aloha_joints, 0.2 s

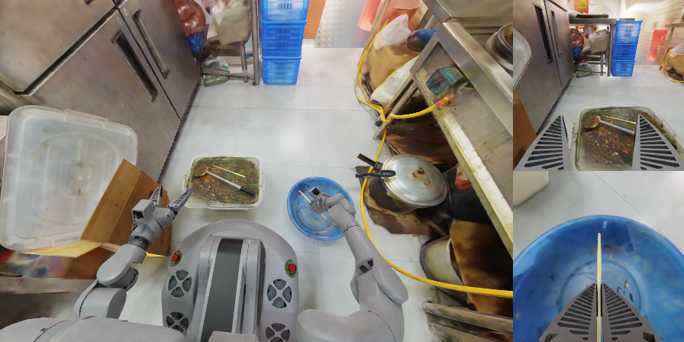R joints -35 -50 -38 -73 13 -34 30, 504 -396 153, 34 11 -93, 66 -74 15, 6. L joints 108 -1 -6 -164 -4 39 -5, 401 244 528, 92 -3 -40, -3 -100 1, 119. Camera 125 -138 1208, 48 7 -87, 7 -100 -4
[1.886, -0.011, -0.113, -2.857, -0.067, 0.685, -0.079, 0.99, -0.605, -0.871, -0.662, -1.271, 0.228, -0.599, 0.531, 0.05]

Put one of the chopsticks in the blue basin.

[1.886, -0.011, -0.113, -2.857, -0.067, 0.685, -0.079, 0.99, -0.625, -0.817, -0.674, -1.186, 0.201, -0.548, 0.440, 0.01]
